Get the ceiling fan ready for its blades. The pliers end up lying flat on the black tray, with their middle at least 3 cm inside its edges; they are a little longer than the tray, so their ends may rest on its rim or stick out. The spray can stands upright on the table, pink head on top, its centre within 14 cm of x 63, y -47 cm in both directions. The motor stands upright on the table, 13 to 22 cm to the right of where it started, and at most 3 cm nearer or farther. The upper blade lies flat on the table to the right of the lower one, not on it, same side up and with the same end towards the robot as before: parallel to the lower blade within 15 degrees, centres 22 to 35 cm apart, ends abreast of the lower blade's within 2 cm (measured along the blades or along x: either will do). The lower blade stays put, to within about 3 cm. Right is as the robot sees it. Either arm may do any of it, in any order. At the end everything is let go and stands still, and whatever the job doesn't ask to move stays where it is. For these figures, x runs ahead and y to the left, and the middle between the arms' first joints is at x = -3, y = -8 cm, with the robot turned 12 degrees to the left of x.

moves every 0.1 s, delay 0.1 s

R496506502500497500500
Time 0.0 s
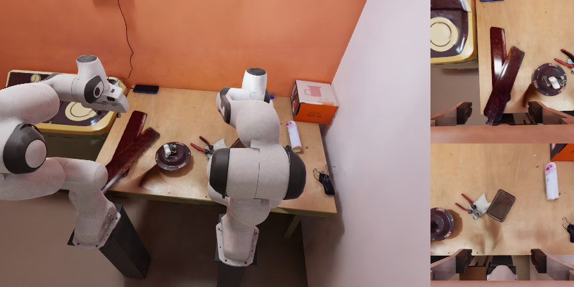C550 R540708451500600500599500490078e528623337 L386708468498600502599502486078e373623352

R492511504500494500500
R484524510500489500500
R479532514500485500500
R472543518500481500500
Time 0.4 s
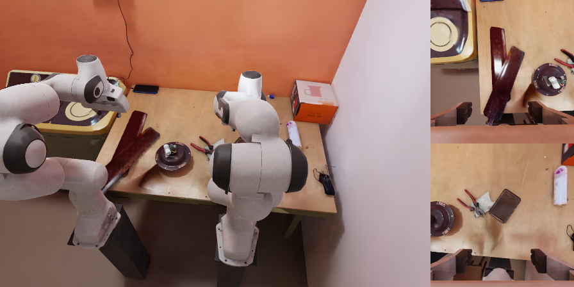C550 R535715453500600500600500503078e529621342 L386708468498600502599502486078e373623352

R469547519500478501500
R468549520500477501500
R469548520501478501500
R468546521501478500500
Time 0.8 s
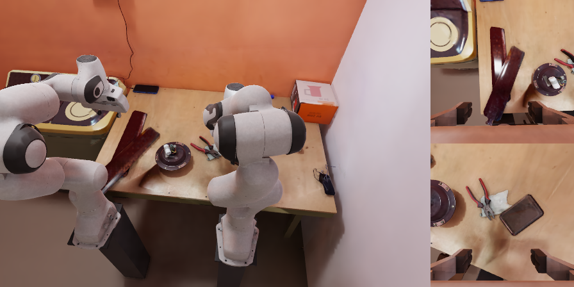C550 R522734460500600500593500535078e530617363 L386708468498600502599502486078e373623352

R468547521500477500500
R471544520500479500500
R474541519500481500500
R480530513500485500500
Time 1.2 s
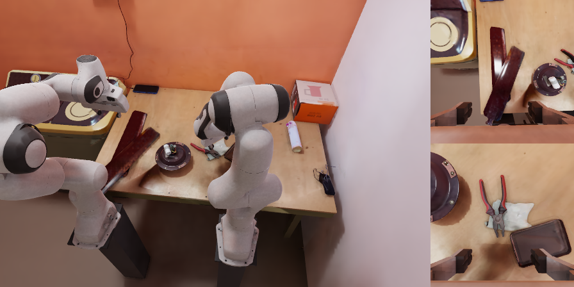C550 R509754468500600500577500564078e526619389 L386708468498600502599502486078e373623352

R484522510500490500500
R494509506500495500500
R499502502
R501499501
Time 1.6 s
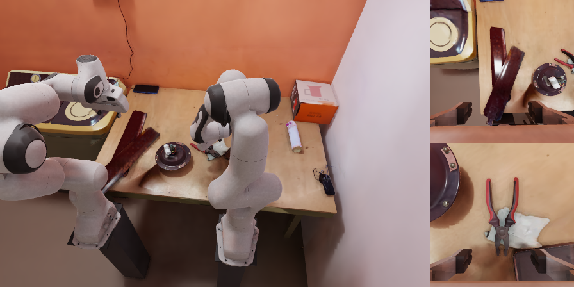C550 R504761471500600500568500573078e524623400 L386708468498600502599502486078e373623352

hold
hold
hold
R500504500500500500471 L506503499500503500468
R499508501500500500471 L513507499500506500468
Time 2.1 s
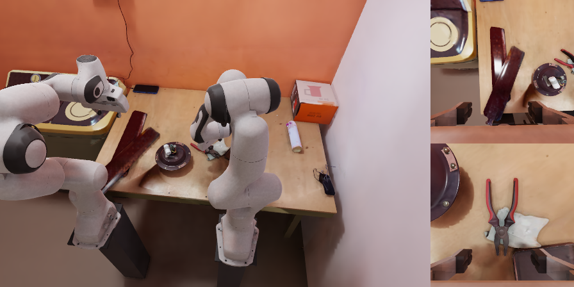C550 R504761471500600500568500573070e524623400 L386708468498600502599502485069e373623353

R497518502501500500486 L528515497500511500484
R496525504501500500507 L537520497499516500506
R496530504 L547525496499520499500
R496529505 L552527496499523499500
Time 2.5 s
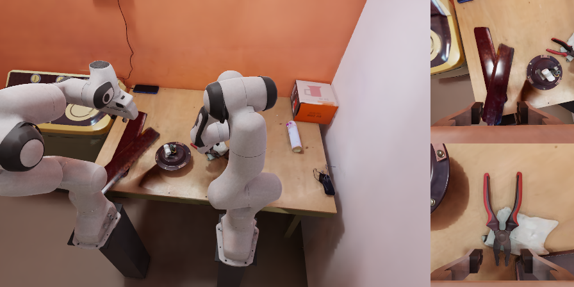C550 R503769472500600500568500574049e522626407 L399714466498600502594503465045e372621357

R497523504 L555529495499524499500
R498519502 L555529495499523500500
R499512502 L553528496500523499500
R499508501 L554528496499523499500
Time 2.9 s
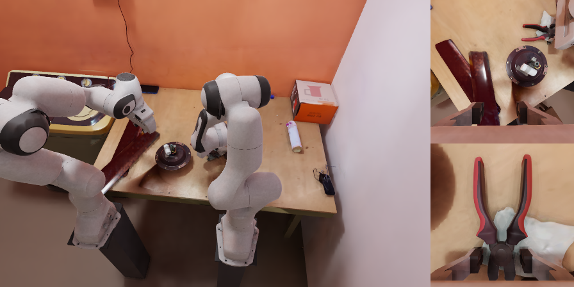C550 R502778472500600500568500573048e520632415 L419724464499600501578502437044e373618368

R499504501500501500460 L554528496499523499500
R499502500500501500460 L554527497499523500500
R499501501500500500468 L544522498499519500500
R499501501500500500472 L535519498499515500500
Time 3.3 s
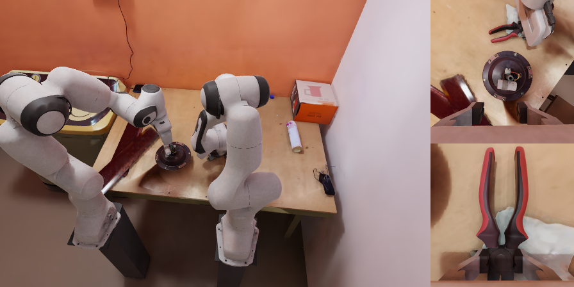C550 R502780473500600500568500573028e520633417 L444737461500600500548500412044e383617387

R500501501500500500472 L520510500500509500500
R500501501500500500472 L513506500500505500500
L505502500
L502501501
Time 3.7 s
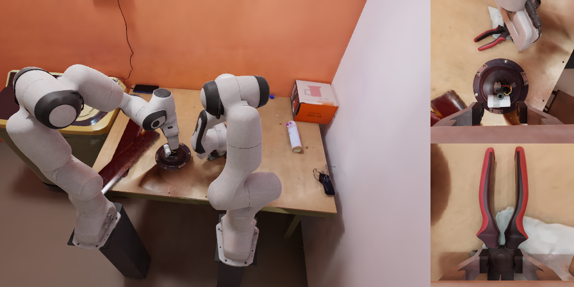C550 R502780473500600500568500573028e520633417 L452742461500600500536500407044e388618394

R500499500
R500497500
R500490500
R500483500
R500478500
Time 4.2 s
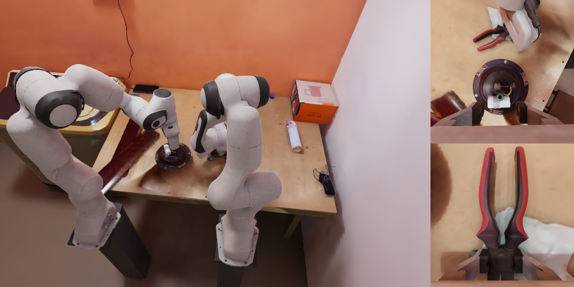C550 R502778473500600500568500573028e520632416 L452742461500600500536500407044e388618394

R500479498
R500487498
R500493498
R500497499
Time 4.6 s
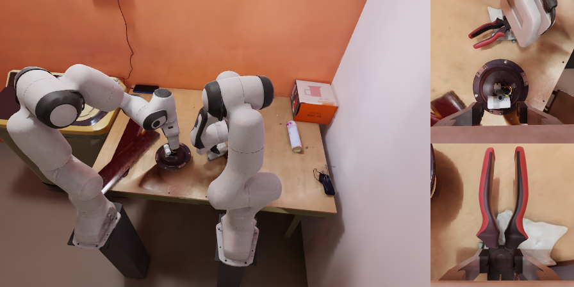C550 R502772473500600500568500573028e521629411 L452742461500600500536500407044e388618394

R500497499
R500497499
R500497499
R500497499
R500498499
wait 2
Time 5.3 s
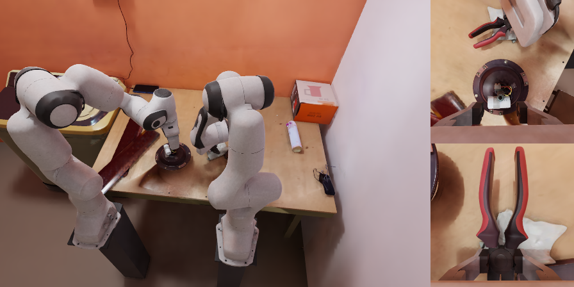C550 R502771473500600500568500573028e522628410 L452742461500600500536500407044e389618395

hold
R503500500501504500490 L500504500
R506500500501508500490 L500508500
R513500499501515500490 L500516500
R517501498501521500490 L499520500
R522501498502526499490 L499522500
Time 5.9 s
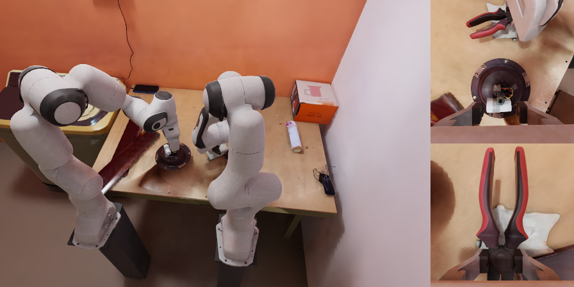C550 R506771473500600500580500560028e522628410 L452746461500600499536500407044e390619398

R524501498502530499490 L499521500
R525500498502531499490 L500515500
R525500498502531499490 L500510499
R525501497502530499490 L500504500501499500460
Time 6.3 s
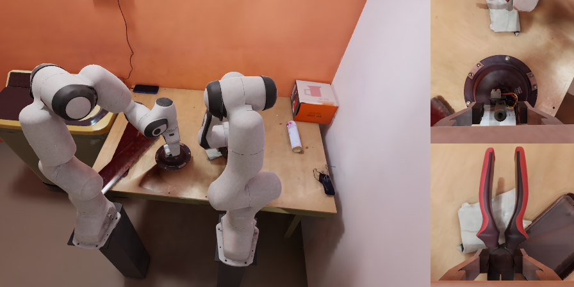C550 R517772472501600502598498518028e523627409 L452754461500600499536500407044e394621404

R524501497502530499490 L500502500501499500460
R525501498502531499490 L500501499500500500473
R525501499502531499490 L499501499500500500487
R521504499502526499490 L499501499500500500486
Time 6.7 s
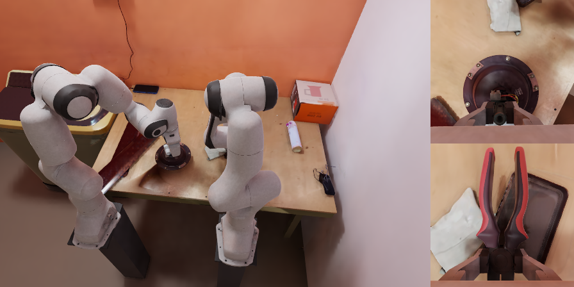C550 R528772471504600503596498471028e523627409 L452755461500600500536500407015e394621405

R519508499502522499490 L499501499500500500486
R512512500501515499490
R508513500501509499490
R503511502501504500490 L499500499
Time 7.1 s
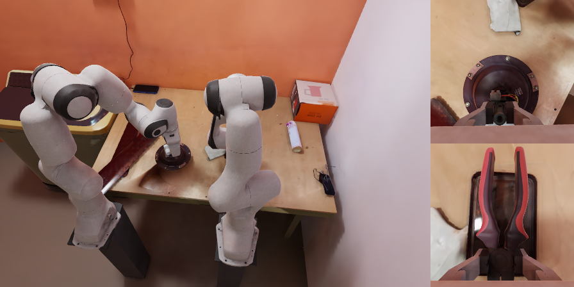C550 R535775470506600504583497445028e523629412 L452755461500600500536500407015e394621405

R501510502 L499499499
R500506502 L499494499
R500504502 L499490499
L499487499
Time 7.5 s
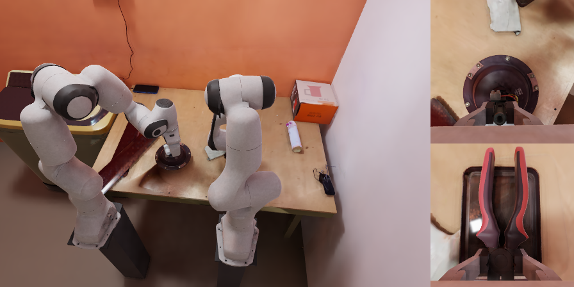C550 R535778470505600504582498443028e523631415 L452755461500600500536500407015e394621404

L500483501
R502501501 L503483503
L503486502
L503491501
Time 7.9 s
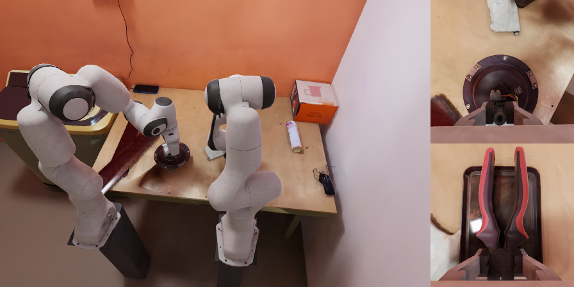C550 R535778470505600504582498443028e523631415 L451752461499600500536500407015e393620402

L502491502
L502491502
L503491502
L503491502
L502493502
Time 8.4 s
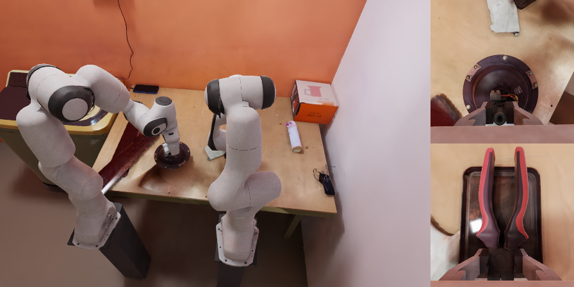C550 R535778470505600504582498443028e523632415 L451751461500600500536500407015e393620402

L500497501
hold
hold
R500500500500500500514
R500500500500500500512
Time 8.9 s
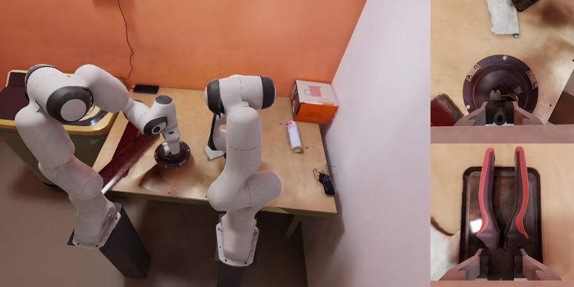C550 R535778470505600504582498443028e523632416 L452750461500600500536500407015e392620401

R500500500500500500512
hold
hold
hold
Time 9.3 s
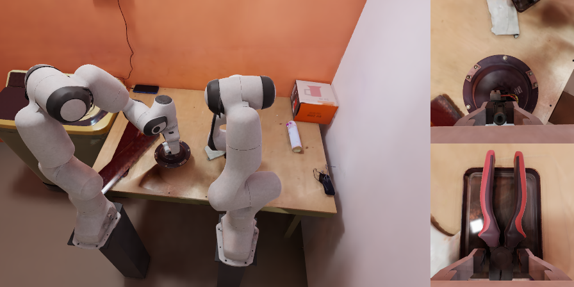C550 R535778470505600505582498443041e523631415 L452750461500600500536500407015e392620401

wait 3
L506500498
R500499500 L512500495
R501492500499500500508 L526501490
R502484501499500500508 L535502487
R511474504499498501535 L544502485
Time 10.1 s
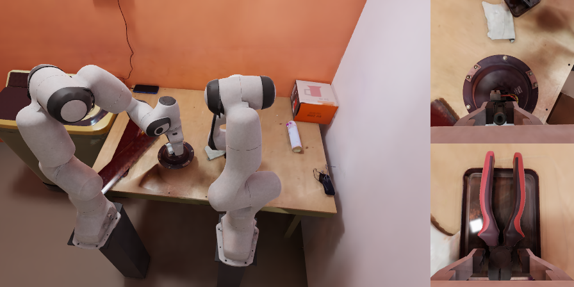C550 R536777470506600504582498443045e524630414 L458750458500600500536500407015e394620401

R519470506498496501530 L548501484
R536470511496493501516 L549502483
R543471516495491502500 L550502483
R551479520494490503500 L547503484
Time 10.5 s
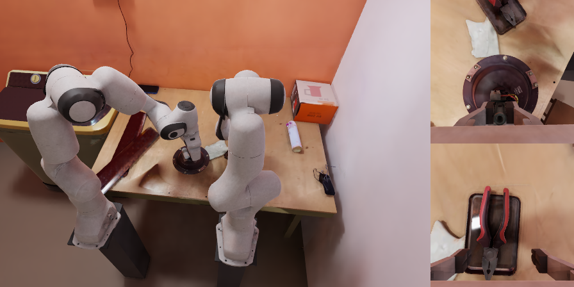C550 R546765474504600501587497450078e528625406 L478750451500600500536500407015e401623405

R553485520493489503500 L545503485
R554492522493489502500 L535506488
R555497523494490502500 L527508491
R556499523494490503500 L513510496
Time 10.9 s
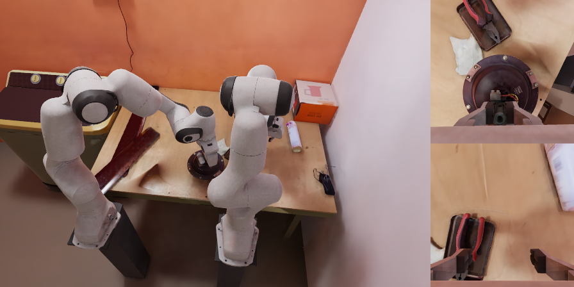C550 R566759481501600493593496464076e535626407 L494751446500600500536500407015e409628409

R556500523494489504500 L506510499
R556499524494489504500 L501508500
R555500524494489503500 L501506500
R554500523494490503500 L501503499
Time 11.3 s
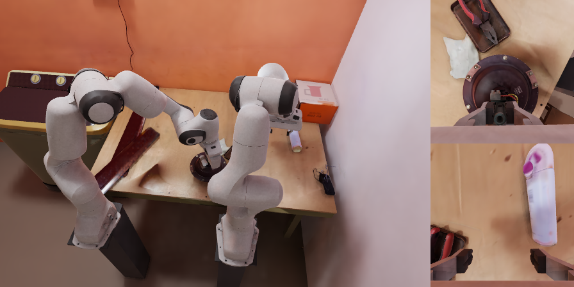C550 R593758491500599483598497482076e543636420 L498754445500600500536500407015e412630411

R553499523494490503500 L501502499
R543499519496492503500 L501502499
R534500515497494502500 L501502499
R517500509498496501500 L501502498
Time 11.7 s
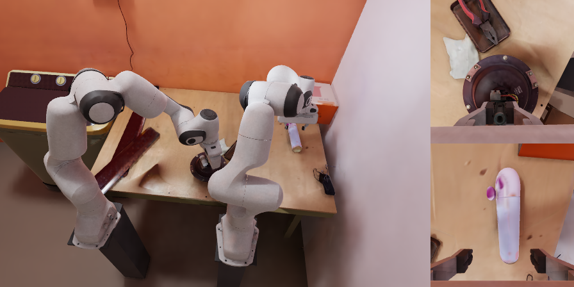C550 R614758499499597476600499495076e552646428 L498755445500600500536500407015e413630411

R509500506 L501502498
R502500503
hold
hold
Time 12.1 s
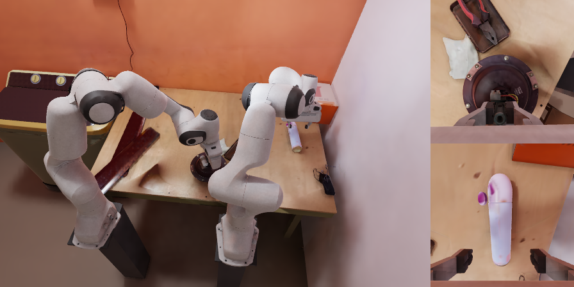C550 R617758501500597474600500497076e554650430 L498755445500600500536500407015e413630411

hold
hold
hold
hold
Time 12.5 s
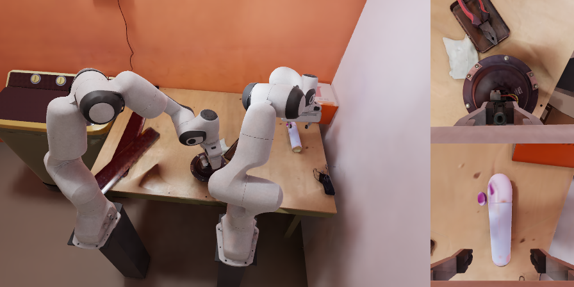C550 R617758501499597474600500498076e554650431 L498755445500600500536500407015e413630411

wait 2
R499504500 L499501500500500500514
R499508500 L499501500500500500512
R499517501 L499501500500500500512
R500523502500499500500 L498502499
R499528503 L498501499
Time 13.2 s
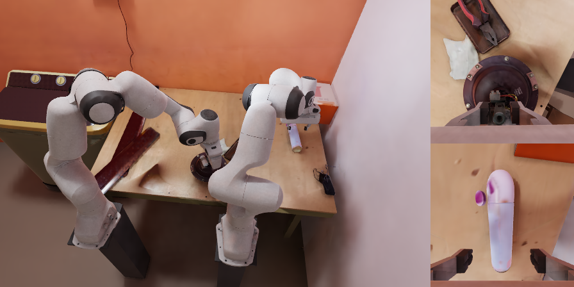C550 R617763501500596474600500498076e555652432 L498755445500600501536501407026e413630411

R499529504
R499525503 L499494500499500500521
R500522501 L498488500499500500521
R500515501 L487482499498498502540
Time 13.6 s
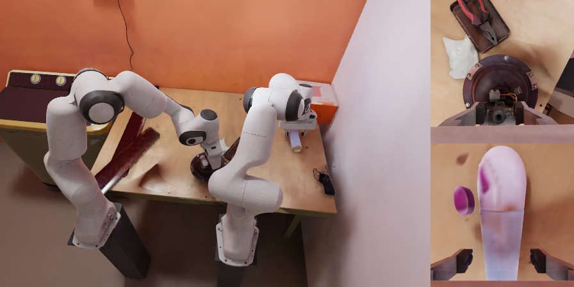C550 R617774501500596473600500499076e556658435 L498754445500600500536500407042e412630411

R500510501 L477480498498497503531
R500504501501500500460 L459486496495495505519
R500501501501500500460 L447491494494493507500
R500500500500501500460 L437500492493492508500
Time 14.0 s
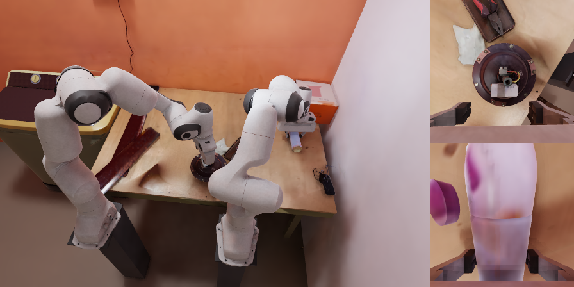C550 R617778502500596474600500499061e557661436 L489747444495600496541499409080e406625406

R500500500500501500460 L436503490493492508500
R500500500500500500460 L435508489492492508500
R500500500500500500460 L435508490492491508500
L436508489492491508500
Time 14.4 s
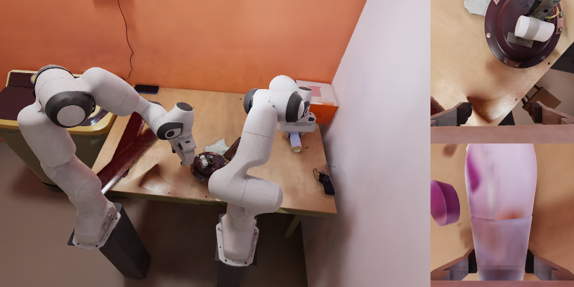C550 R617778502500596474600500499051e557661436 L459749440482597482555495416077e395620398

L435508489493492508500
R499496500 L436508489493492508500
R499492501 L436509489493491509500
R498483501 L436508489492491509500
